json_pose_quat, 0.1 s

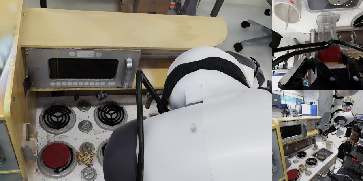R 652 -207 244, 72 0 -69, 2 100 3, 54. Camera 155 205 949, 61 -23 -76, -14 -97 18
{"arm": {"position": [0.652, -0.207, 0.244], "rotation": [0.394, 0.014, 0.919, 0.008], "gripper": 0.054}}

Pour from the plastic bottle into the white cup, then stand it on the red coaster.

{"arm": {"position": [0.653, -0.213, 0.236], "rotation": [0.348, 0.083, 0.929, 0.091], "gripper": 0.014}}
